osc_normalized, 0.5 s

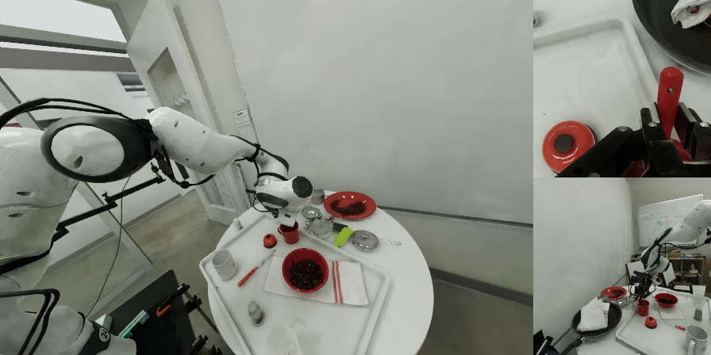R 690 5 125, 22 65 -73, 95 -32 0, 15. Camera 304 -470 592, 55 74 -38, 71 -66 -25

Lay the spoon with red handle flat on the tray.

[0.015, 0.051, 0.386, -0.004, -0.001, 0.014, 1.00]
